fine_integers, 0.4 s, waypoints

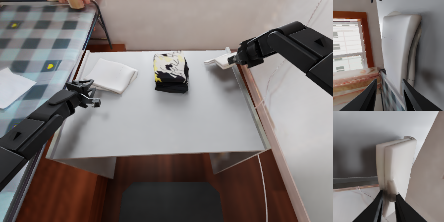R 741 -288 123, 52 13 -84, 77 36 53, 17. L 636 349 75, 89 -32 -34, -31 12 -94, 39. Base. Camera 219 27 572, 50 0 -86, 0 -100 0
74053,-28761,12308,14821,22524,5830,1731,63580,34934,7463,-12211,17492,-12277,3904,0,0,0

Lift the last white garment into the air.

76005,-28062,21764,14689,22462,6024,0,63575,34926,7449,-12197,17497,-12287,3966,0,0,0
